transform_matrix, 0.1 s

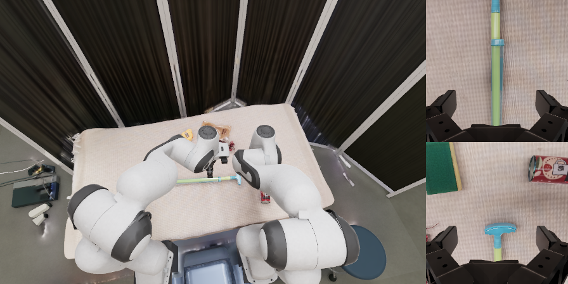R 358 -264 176, 1 -1 -100, -100 1 -1, 85. L 362 -45 188, 0 0 -100, -100 0 0, 85. Camera -93 -36 1256, 49 -3 -87, -7 -100 -1
right matrix: -0.011 -1.000 0.005 0.358 -1.000 0.011 -0.007 -0.264 0.007 -0.005 -1.000 0.176; gripper: 0.085
left matrix: -0.004 -1.000 0.001 0.362 -1.000 0.004 0.000 -0.045 0.000 -0.001 -1.000 0.188; gripper: 0.085

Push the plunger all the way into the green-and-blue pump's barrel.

right matrix: -0.010 -1.000 0.003 0.357 -1.000 0.010 -0.005 -0.267 0.005 -0.003 -1.000 0.179
left matrix: -0.006 -1.000 -0.004 0.360 -1.000 0.006 -0.001 -0.043 0.001 0.004 -1.000 0.190
